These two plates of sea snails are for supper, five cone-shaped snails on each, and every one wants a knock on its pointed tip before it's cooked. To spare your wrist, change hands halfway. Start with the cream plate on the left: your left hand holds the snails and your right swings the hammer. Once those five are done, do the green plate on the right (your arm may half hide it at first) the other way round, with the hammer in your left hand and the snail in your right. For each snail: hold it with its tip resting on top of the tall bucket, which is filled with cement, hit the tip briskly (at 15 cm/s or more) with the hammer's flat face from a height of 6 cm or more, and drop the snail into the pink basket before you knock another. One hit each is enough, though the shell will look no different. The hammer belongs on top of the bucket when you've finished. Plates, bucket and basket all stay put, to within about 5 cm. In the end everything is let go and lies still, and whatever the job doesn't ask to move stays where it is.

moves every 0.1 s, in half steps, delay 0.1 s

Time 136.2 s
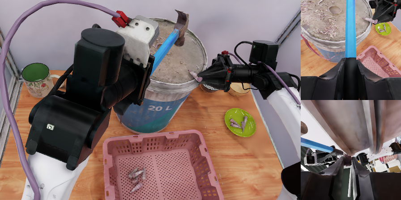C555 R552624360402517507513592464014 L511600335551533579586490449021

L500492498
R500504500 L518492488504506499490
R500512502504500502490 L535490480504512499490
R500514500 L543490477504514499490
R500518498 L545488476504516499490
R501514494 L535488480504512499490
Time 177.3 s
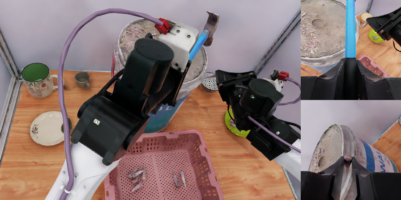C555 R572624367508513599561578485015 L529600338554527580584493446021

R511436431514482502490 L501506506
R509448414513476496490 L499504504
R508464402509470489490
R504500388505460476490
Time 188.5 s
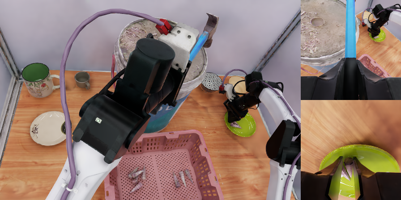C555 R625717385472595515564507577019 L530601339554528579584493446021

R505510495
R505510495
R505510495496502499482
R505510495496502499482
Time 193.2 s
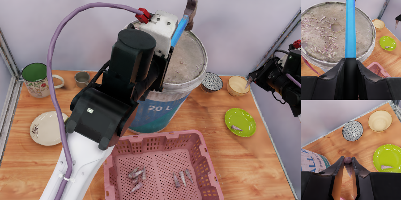C555 R611638386507543590590536475014 L521601348545523586589493455021

R386286496580512583490
R372294494576506586490
R360320492568498585490
R358344494560494582490
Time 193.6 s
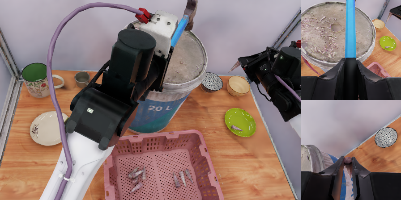C555 R593625388504525597572566480014 L521601348545523586589493455021

R382380495548492569490
R406410496539492557490
R435422492533494544490
R449416488533496539490
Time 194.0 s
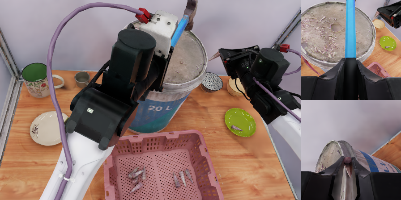C555 R577622391499516599553584487014 L521601348545523586589493455021

R446412481532492534490
R440416478532488532490
R439416476532484530490
R435416476533482528490
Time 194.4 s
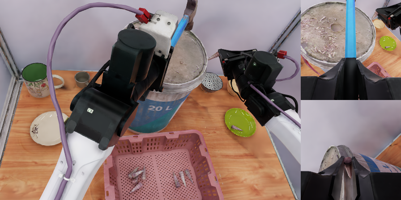C555 R578624392504514599547587486014 L521601348545523586589493455021

R433428473531480526490
R433438471531478522490
R433450469528476520490
R434454467526476517490
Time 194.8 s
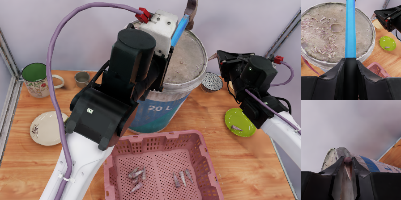C555 R578628393506511599543590487014 L521600348545523586589493455021

R436440466524476515490
R438430466524476515490
R442416466526476515490
R442412466526476515490
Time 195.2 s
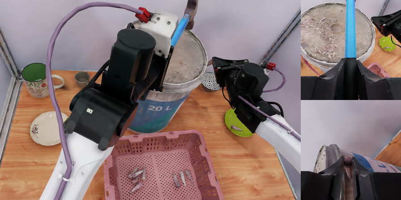C555 R577634393506513599542589486014 L521600348545523586589493455021

R442410466526476515490
R442406466525476513490
R442406466525476513490
R444406467525476513490
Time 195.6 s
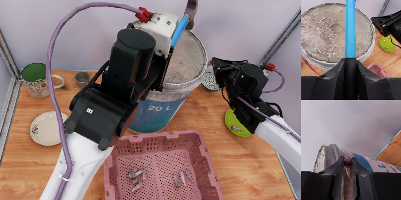C555 R577635393505512599542590487014 L521600348545523586589493455021

R447410469525478513490
R457418474523480513490
R473430487519486512490
R496448498515496510490
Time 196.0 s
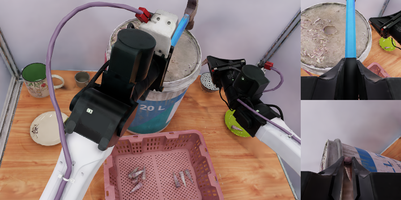C555 R569629388495508600541591495014 L521600348545523586589493455021

R515464508511504507490
R523472511507508505490
R523480509505510505490
R525488509502510502490
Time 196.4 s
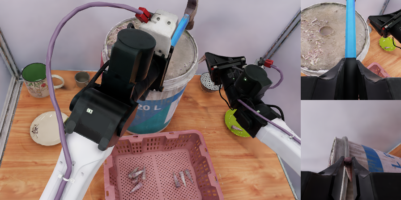C555 R566624388491502600538593501014 L521600348545523586589493455021

R521500509500508500490
R515506506498506498490
R510508503496506498490
R504508501
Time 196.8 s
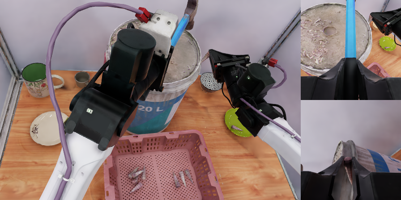C555 R569623389493501600537593502014 L521600348545523586589493455021

R502508500
R500510500
R498510500
R496510499
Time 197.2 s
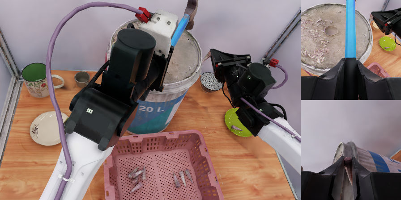C555 R570622389495501600537593501014 L521600348545523586589493455021

R496510499
R496510499
R496508499
R494508499
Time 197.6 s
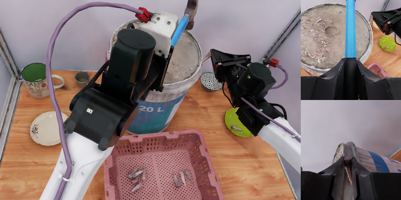C555 R570623389496501600537593500014 L521600348545523586589493455021

R494508499
R502510500
R510510503
R514512504
R518514504
R518514504
R516512502
R516512500
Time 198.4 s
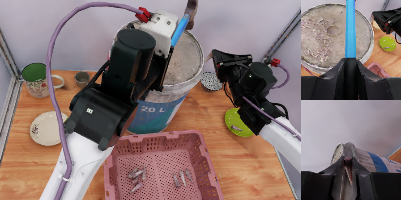C555 R572624390497503600538593499014 L521600348545523586589493455021

R514512498
R516514498
R516514498
R516512498
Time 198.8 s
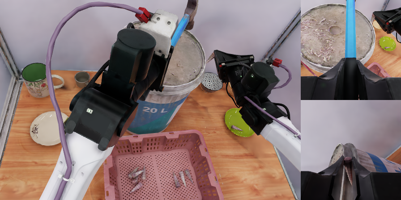C555 R574624390497503600538592498014 L521600348545523586589493455021

R514510498
R514508498
R518510498
R527506495
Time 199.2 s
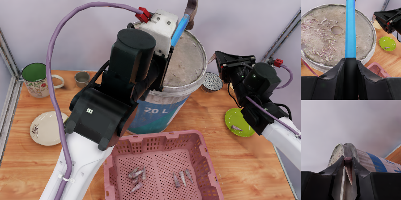C555 R575625390496504600538592498014 L521600348545523586589493455021

R537504495
R539498495
R537494497
R538496505496508498490
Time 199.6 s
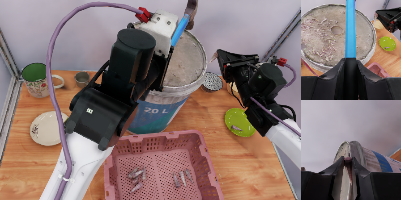C555 R575621388490500600536593504014 L521600348545523586589493455021

R539496509494512497490
R539490513494512497490
R539490513492512497490
R538496515491512495490
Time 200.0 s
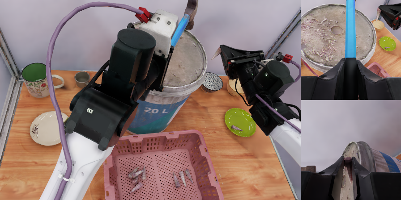C555 R575615387489497599534594507014 L521600348545523586589493455021

R538504517489514495490
R538522519487514492490
R536538521485514492490
R535552525483514492490
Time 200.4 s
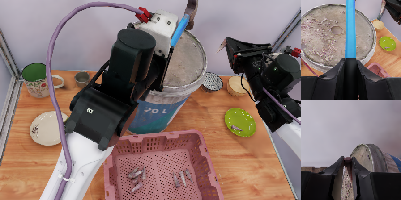C555 R575607386489494599533594509014 L521600348545523586589493455021

R535552525483514492490
R535548525487514494490
R535546525487514494490
R529544522489512495490
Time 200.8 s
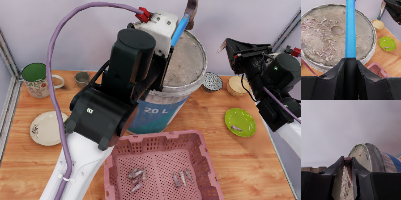C555 R576609387489497599534594507014 L521600348545523586589493455021

R520540519491510495490
R509530511493506495490
R503518504496504498490
R502512500
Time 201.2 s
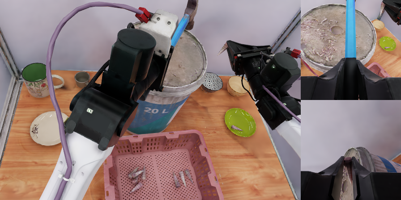C555 R579613389493501600536593502014 L521600348545523586589493455021

R502508500
R500508500
R498506500
hold
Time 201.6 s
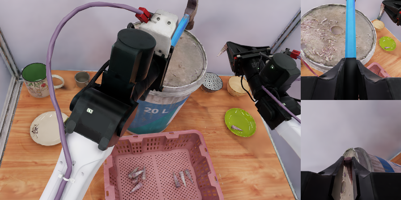C555 R579614389495502600536593500014 L521600348545523586589493455021

hold
R498496498
R498494498
R498492498
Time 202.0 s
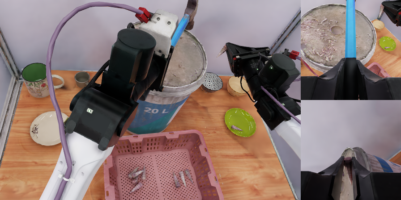C555 R579615390495503600537593500014 L521600348545523586589493455021

R498490498
R498490498
R483472492515502510490 L509500479502506502490
R468454486526504519490 L515502460504514502490
R454462478533506528490 L515502460504512502490
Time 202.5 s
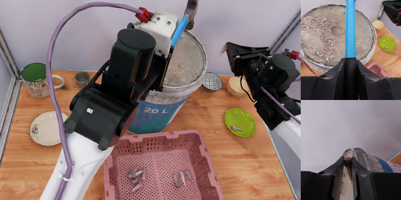C555 R579614390495500600536593501014 L521600348546523586589493455021

R443472473534504533490 L511500461502512502490
R453502476525504527490 L508486467504508501490
R470520480517502522490 L502484472504506501490
R487526488510502515490 L499484474
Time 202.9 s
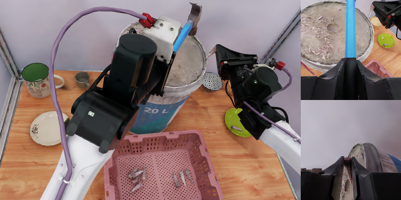C555 R571616387497489599528595511014 L522602346548524584587494452021

R493534493503500510490 L499484476
R493522495501500506490 L499486476
R491518495499498506490 L499490480
R488510497 L497498490
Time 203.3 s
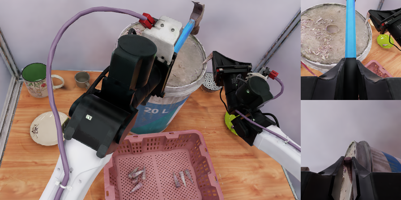C555 R571622386499488599526596512014 L522600344549522584587495451021

R488508497 L500510500
R488508497 L503518506
R488510497 L503522510494500501490
R488508497 L503522510494500501490
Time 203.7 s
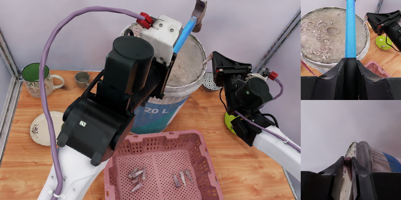C555 R571622386499487599526596513014 L522597342550520584586495450021

R488508497 L503520510494500501490
R488508497 L503514508
R492508499 L503508506
R496508499 L503508506
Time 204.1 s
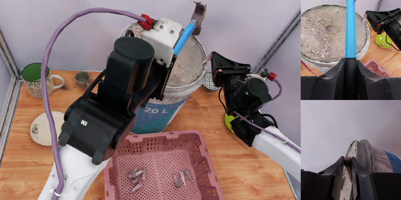C555 R570622386498487599524596513014 L522599342550521584586495450021

R498506502 L503506506
R498506502 L501504504
R500506502
R500506502
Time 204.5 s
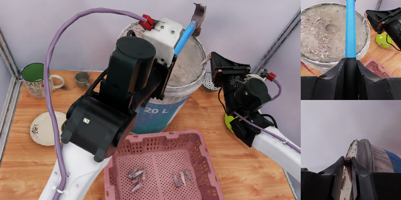C555 R570622386498487599523596513014 L523600343550523583586495450021

R500506502
R500506502 L500496498
R500506500
R500506500
R500506502
R500506500 L498496500
R500506500
R500506500
R500508500 L513496490502504500490
R500512500 L529494481502508500490
R500514500 L535494476502510500490
R500514500 L540494473502512500490
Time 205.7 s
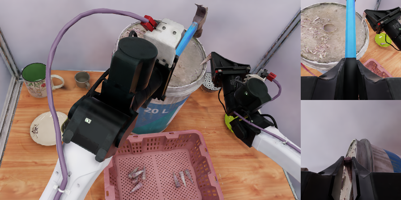C555 R570623386498487599523597513014 L524600342552523583585495448021

R500514502 L529494477502510500490
R500514502 L520492482502506500490
R500516502 L509494489
R500516502 L505492493
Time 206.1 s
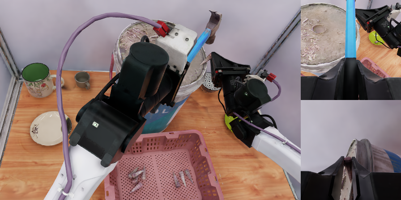C555 R570623386498487599522597513014 L530600339556523579582495443021

R500516502 L504542502491500507490
R500516502 L506590513480500514490
R500518502497500496490 L508638515469500518490
R500518502497500496490 L505664511461500523490
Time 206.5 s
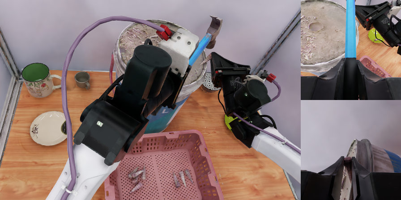C555 R570623386498486599522597514014 L531606340556528578582494443021

R500518502495500495490 L500564500485500510490
R500516502495500495490 L495452493511500493490
R496498498493498493490 L490400485524500487490
R497480492489498491490 L485372478528498483490
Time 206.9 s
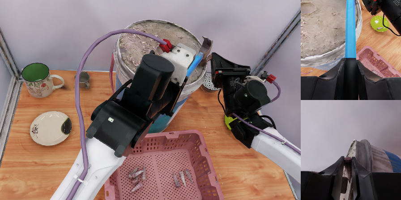C555 R570623386499486599522597514014 L532616341555536575582493443021

R500468482491498493490 L488394480524500487490
R503458474493498495490 L490422485517500490490
R507456463 L495462493509500495490
R508450457 L497488496
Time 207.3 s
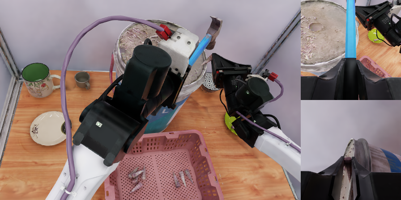C555 R571623385499492600525596508014 L531603339557525579582494443021

R508446453502496502490 L497492496
R511444449505496505490 L499492496
R515444447507498507490 L499492496
R515444445511498509490 L499490496
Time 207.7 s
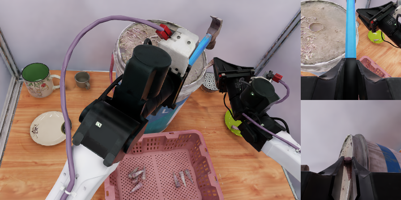C555 R571623380497497600529596503014 L531602339557525579582494443021

R515446445511498509490 L496490498
R517448446511498509490 L498490498
R519454442509498509490 L498492498
R522450436511498511490 L500494498
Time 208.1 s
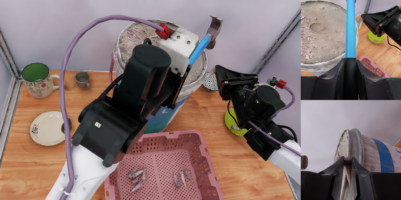C555 R573626373496502600531595500014 L530602338557524579582494443021

R526452423511496511490
R527458413511496511490
R529480401505494509490
R527498395499492506490
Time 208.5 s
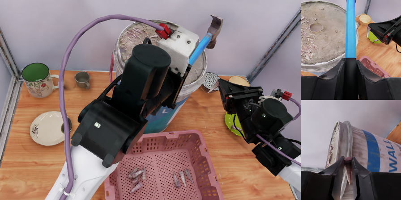C555 R575631363493507600534594496014 L530602338557524579582494443021

R524526388492490501490
R519548383486490498490
R508568386483486494490
R503580396479486489490
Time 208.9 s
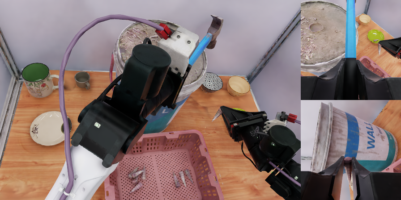C555 R578643344486519597541590489014 L531602338557524579582494443021

R493584412478486485490
R483586425476486483490
R467586441476486479490
R457586454477486477490
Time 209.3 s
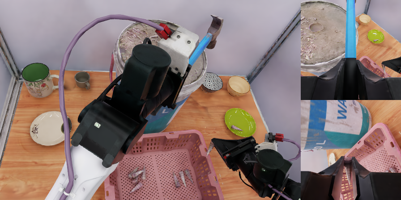C555 R576663327478538590557579480014 L531602338557524579582494443021

R443586473479488473490
R431594487479490471490
R430588499483494472490
R428572509489498478490
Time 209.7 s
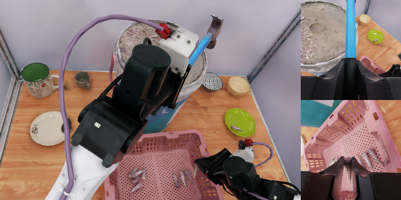C555 R568685319479561577578558476014 L531602338557524579582494443021

R431542519496502485490
R426512531504504497490
R432470540513508510521
R444448541518510518521
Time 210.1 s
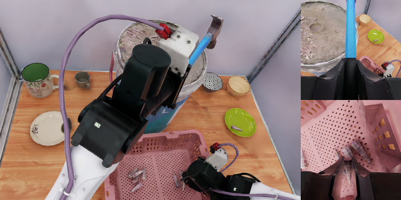C555 R563705315490575565591533475015 L531602338557524579582494443021

R454432543521512525519
R458432543521512525500
R459432541521512525500
R459432541521512525500
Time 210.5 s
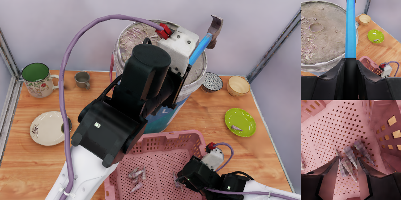C555 R562705315491575565591532475034 L531602338557524579582494443021

R461438537519510525500
R472456527514508520500
R484474514509504511500
R493486505505502507500
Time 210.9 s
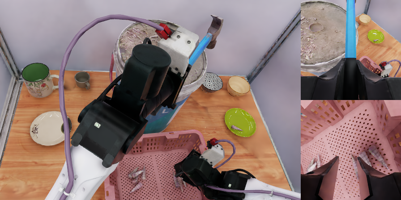C555 R558699320488569571587542473034 L531602338557524579582494443021

R496490501
R498494500
R500500498
R501504496
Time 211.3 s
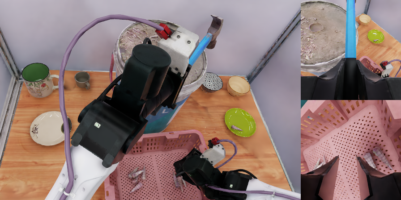C555 R557697321487567573585545474034 L531602338557524579582494443021

R501506496
R501506496
R502506498
R502506498
R502504498
R502504498
R502504498
R520486501495504493500
R538468501491508489500
R548450504487512488500
R554440507487516488500
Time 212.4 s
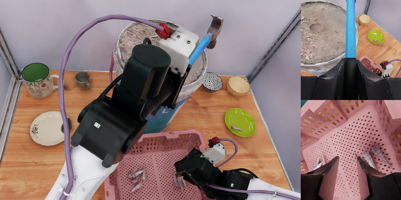C555 R557694321489568572586543473034 L530602338557524579582494443021

R561446510485520488500
R563458508484522486500
R567466509482524486500
R569470511481526488500
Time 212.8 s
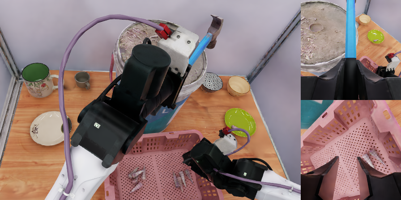C555 R562684324496570571584540465034 L530601338557524579582494443021

R578476520479532487500
R586484525477536487500
R605502544475550489500
R622516556475558491500
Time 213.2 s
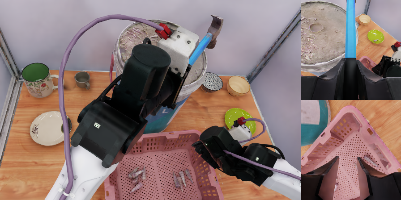C555 R572676330509573567578537450034 L530601338557524579582494443021

R633536565473566493500
R632546569474566495500
R624554568474564495500
R621560566474562497500
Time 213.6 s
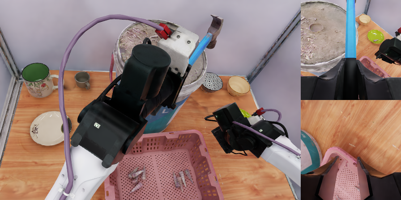C555 R592679343532578554557529423034 L530601338557524579582494443021

R618562567472558498500
R618564567472558498500
R614568569470554498500
R608572568468552498500
